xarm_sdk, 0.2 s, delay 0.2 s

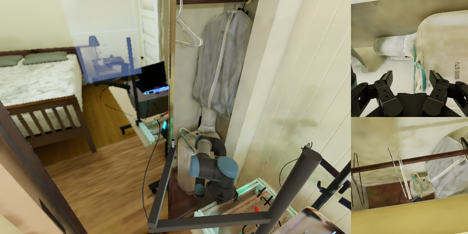R 397 -108 -95, 83 -55 11, 12 0 -99, 68. Camera -454 484 1039, 77 -30 -56, -37 -93 0
arm.set_servo_cartesian([397.5, -108.0, -94.9, -83.9, 3.8, -123.3])
arm.set_gripper_position(678)

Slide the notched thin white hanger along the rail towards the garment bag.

arm.set_servo_cartesian([361.4, -75.9, -99.0, -74.3, 11.9, -122.0])
